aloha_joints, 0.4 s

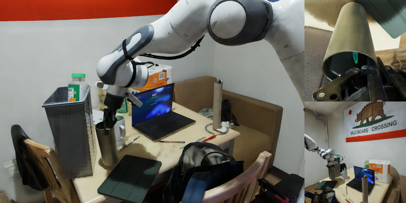R joints 23 33 -3 -95 28 135 -80, 654 312 203, 5 36 -93, -99 16 1, 8. Camera -93 531 621, 80 -48 -36, -53 -85 -4
[0.409, 0.584, -0.049, -1.656, 0.496, 2.361, -1.400, 0.08]

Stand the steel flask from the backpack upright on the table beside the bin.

[0.387, 0.636, -0.025, -1.643, 0.543, 2.421, -1.449, 0.00]
